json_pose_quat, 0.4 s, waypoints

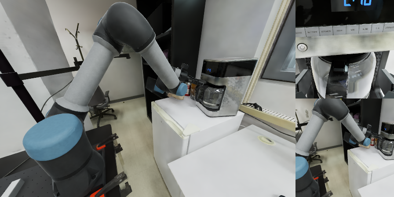R 740 145 221, 79 -48 -37, -52 -85 0, 85. Camera 162 -291 416, 35 84 -42, 91 -41 -7
{"arm": {"position": [0.740, 0.145, 0.221], "rotation": [0.152, 0.797, -0.222, 0.541], "gripper": 0.085}}

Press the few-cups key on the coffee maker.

{"arm": {"position": [0.726, 0.139, 0.242], "rotation": [0.126, 0.807, -0.188, 0.546]}}
